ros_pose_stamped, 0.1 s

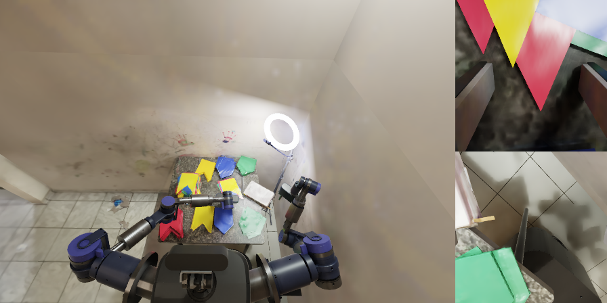R 418 -477 178, 2 0 -100, -71 -70 -1, 90. L 497 -87 15, 25 -3 -97, -8 -100 1, 52. Camera -96 -66 1356, 63 -1 -78, 1 -100 2
right_pose: {position: {x: 0.4181, y: -0.4771, z: 0.1782}, orientation: {x: -0.923, y: 0.385, z: -0.011, w: 0.003}}
right_gripper: {position: 0.0897}
left_pose: {position: {x: 0.4968, y: -0.0866, z: 0.0154}, orientation: {x: 0.991, y: -0.041, z: 0.127, w: 0.009}}
left_gripper: {position: 0.0518}

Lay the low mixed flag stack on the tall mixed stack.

right_pose: {position: {x: 0.4182, y: -0.4771, z: 0.1783}, orientation: {x: -0.923, y: 0.385, z: -0.011, w: 0.003}}
left_pose: {position: {x: 0.4969, y: -0.0865, z: 0.0154}, orientation: {x: 0.991, y: -0.039, z: 0.128, w: 0.009}}
left_gripper: {position: 0.0500}
